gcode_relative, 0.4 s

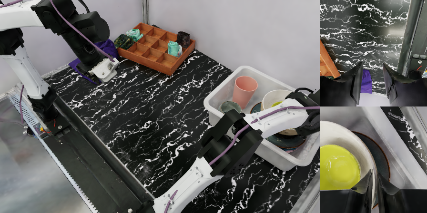R 577 -444 128, 64 -18 -75, -48 -85 -21, 5. L 160 84 271, 22 -32 -92, -97 -3 -23, 33. Camera -109 -472 823, 45 48 -76, 73 -68 0

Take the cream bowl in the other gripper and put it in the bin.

T1 G91 G1 X0.1 Y0.3 Z0.5 A0.1 B0.0 C0.0 S19.6
T2 G91 G1 X0.0 Y0.0 Z0.0 A0.0 B0.0 C0.0 S32.4
